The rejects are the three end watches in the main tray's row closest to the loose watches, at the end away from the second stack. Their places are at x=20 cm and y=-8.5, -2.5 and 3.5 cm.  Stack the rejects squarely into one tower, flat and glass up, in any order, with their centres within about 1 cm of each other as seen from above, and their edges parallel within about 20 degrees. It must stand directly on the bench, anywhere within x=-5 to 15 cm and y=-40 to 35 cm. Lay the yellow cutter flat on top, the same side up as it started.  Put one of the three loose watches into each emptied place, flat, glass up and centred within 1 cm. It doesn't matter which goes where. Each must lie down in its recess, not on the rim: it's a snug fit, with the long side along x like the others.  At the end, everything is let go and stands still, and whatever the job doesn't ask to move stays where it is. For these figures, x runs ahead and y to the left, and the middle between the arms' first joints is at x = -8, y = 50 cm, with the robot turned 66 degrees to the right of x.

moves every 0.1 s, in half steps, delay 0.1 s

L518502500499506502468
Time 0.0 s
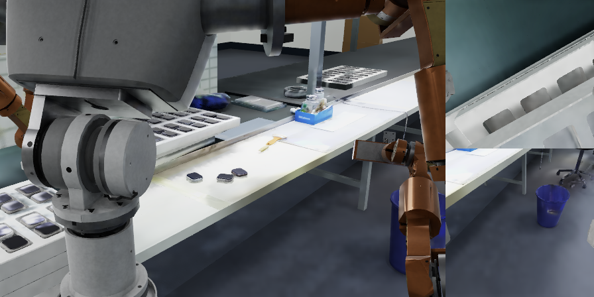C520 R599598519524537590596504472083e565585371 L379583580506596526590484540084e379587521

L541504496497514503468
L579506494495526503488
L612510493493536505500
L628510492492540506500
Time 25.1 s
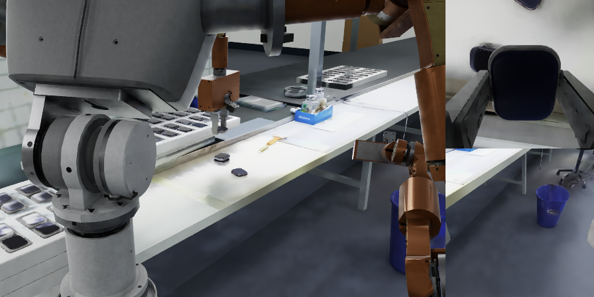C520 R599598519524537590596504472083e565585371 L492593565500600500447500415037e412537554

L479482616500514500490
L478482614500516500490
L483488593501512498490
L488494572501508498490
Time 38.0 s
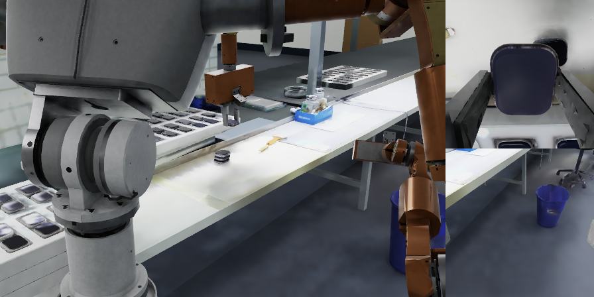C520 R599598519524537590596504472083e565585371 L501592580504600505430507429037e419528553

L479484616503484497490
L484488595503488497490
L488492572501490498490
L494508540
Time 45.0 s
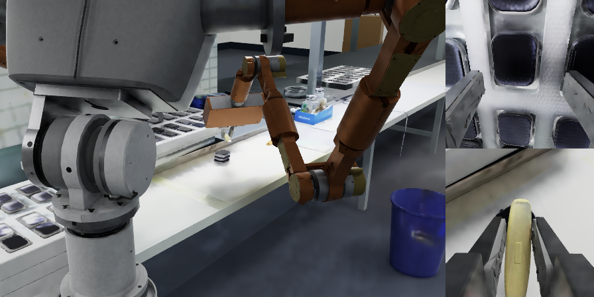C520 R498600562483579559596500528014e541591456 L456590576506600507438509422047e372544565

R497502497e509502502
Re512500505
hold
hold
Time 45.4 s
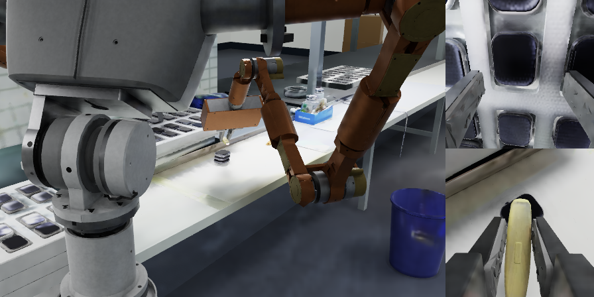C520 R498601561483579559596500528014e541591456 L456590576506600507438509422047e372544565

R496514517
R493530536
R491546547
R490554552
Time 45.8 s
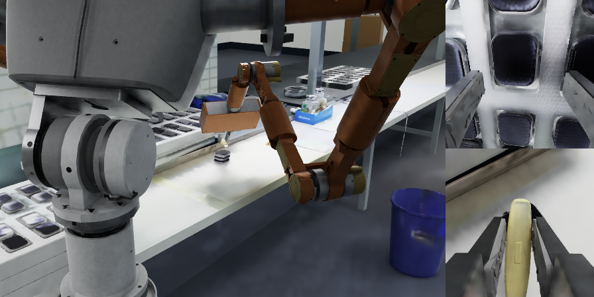C520 R496606568483579559596500528014e541591458 L456590576506600507438509422047e372544565

R494540529
R498522506
R500510500499500502519
R500502500499500502519e515502505
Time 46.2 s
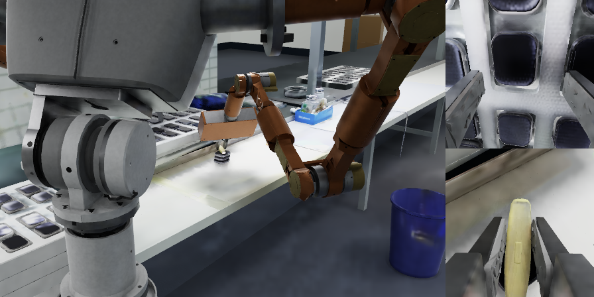C520 R495612572483578559596500528025e541590460 L456590576506600507438509422047e372544565

R502500501500500500507e513502503
hold
hold
hold
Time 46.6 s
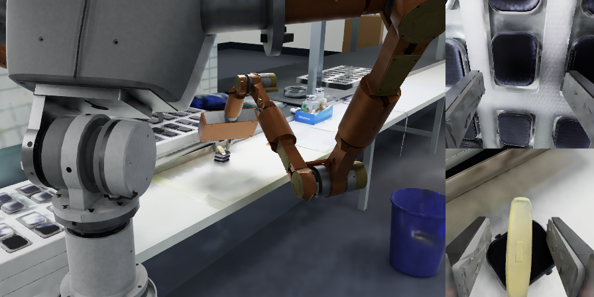C520 R495612572482579559596501528032e542590460 L456590576506600507438509422047e372544565

R500480497
R501458496
R508434475
R514416456
R510436464
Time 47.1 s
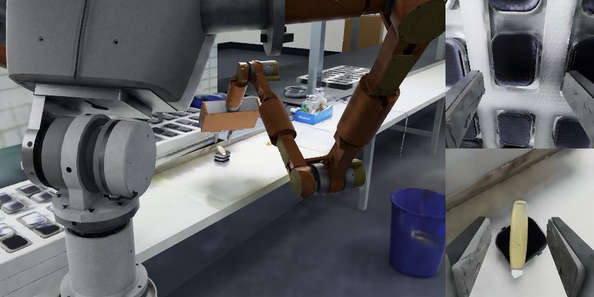C520 R497600566483579559596501527032e542590461 L456590576506600507438509422047e372544565

R506460478
R502482491
hold
hold
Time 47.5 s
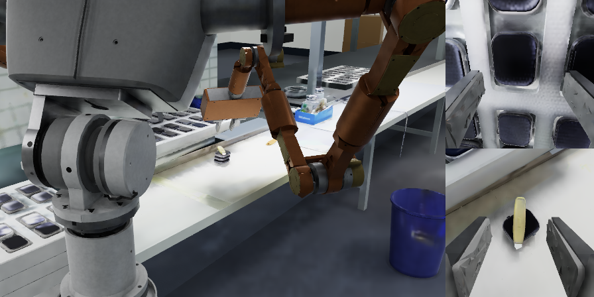C520 R498594563483579559596501527032e541589462 L456590576506600507438509422047e372544565

hold
hold
hold
hold
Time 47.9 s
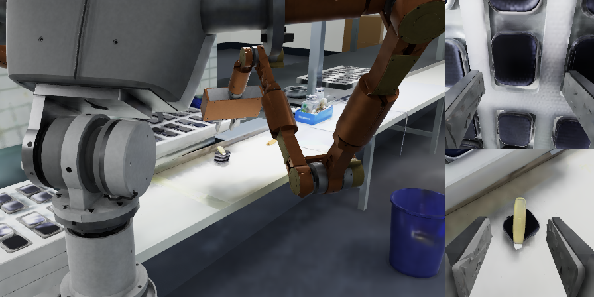C520 R498594563483579559596501527032e541589462 L456590576506600507438509422047e372544565

hold
hold
hold
hold
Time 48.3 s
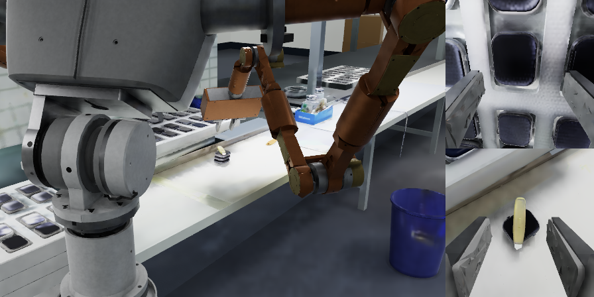C520 R498594563483579559596501527032e541589462 L456590576506600507438509422047e372544565

hold
hold
hold
hold
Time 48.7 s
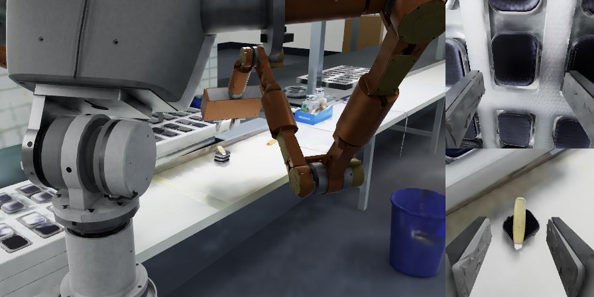C520 R498594563483579559596501527032e541589462 L456590576506600507438509422047e372544565

done
